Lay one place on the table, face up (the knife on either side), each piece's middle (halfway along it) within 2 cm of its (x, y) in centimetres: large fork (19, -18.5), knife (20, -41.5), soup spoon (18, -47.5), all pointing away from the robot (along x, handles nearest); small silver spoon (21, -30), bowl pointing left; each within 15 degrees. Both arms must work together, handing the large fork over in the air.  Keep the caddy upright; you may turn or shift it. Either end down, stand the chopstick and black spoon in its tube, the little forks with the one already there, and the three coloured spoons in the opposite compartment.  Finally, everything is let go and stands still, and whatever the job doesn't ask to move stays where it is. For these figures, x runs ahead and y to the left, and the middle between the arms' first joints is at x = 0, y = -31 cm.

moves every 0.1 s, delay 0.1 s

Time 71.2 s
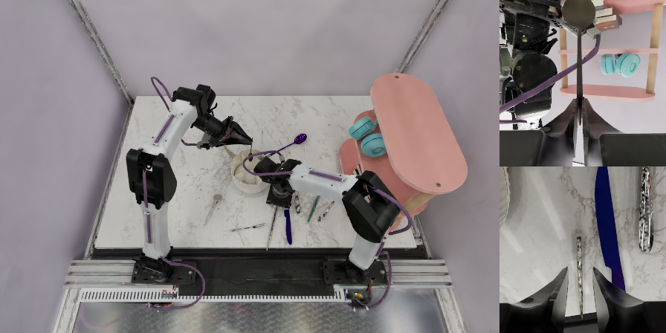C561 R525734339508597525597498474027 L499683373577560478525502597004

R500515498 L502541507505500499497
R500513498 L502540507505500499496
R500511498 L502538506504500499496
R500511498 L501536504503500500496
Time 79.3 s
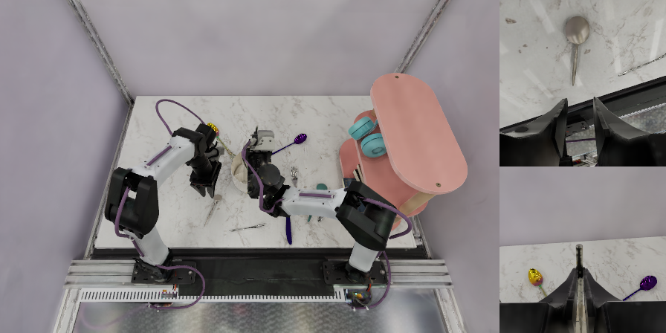C561 R506676374502481598600506499006 L467719347516598490596482477027

R496548491500499496494
R496546491498499494494
R497539492498499495494
R498533492498499495494
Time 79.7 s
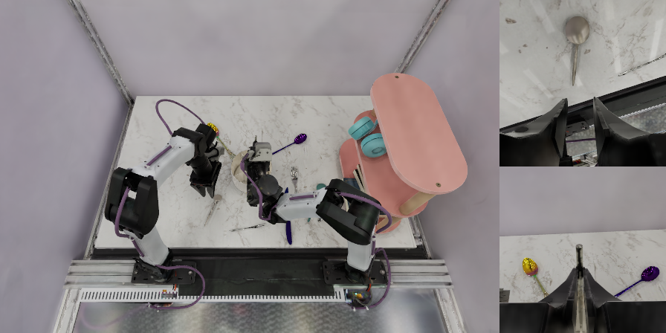C561 R505687374502481598600504499006 L467719347516598490596482477027

R498526493498499496494
R498522493498499496494
R498519494498499496522
R498519494498499496522
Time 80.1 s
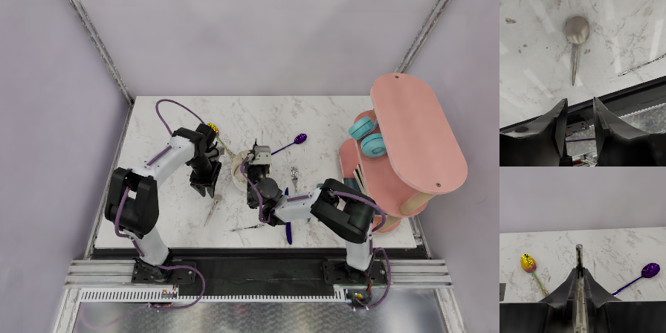C561 R505690373502480598600504499007 L467719347516598490596482477027

R497520494497499496520
R497521494497499495500
R497519495497499495500
R499513497498500497500
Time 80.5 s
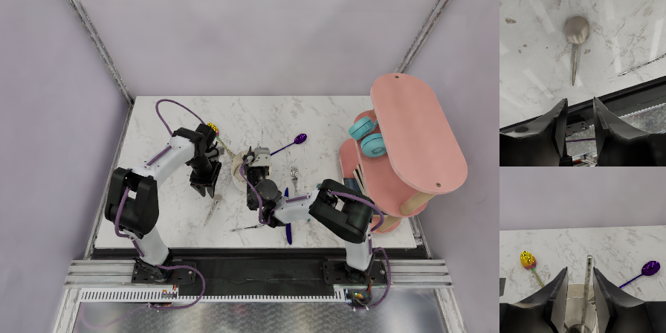C561 R505692372501481598600502499027 L467719347516598490596482477027

R500505499
R502499492
R502497483
R502499470499501499500
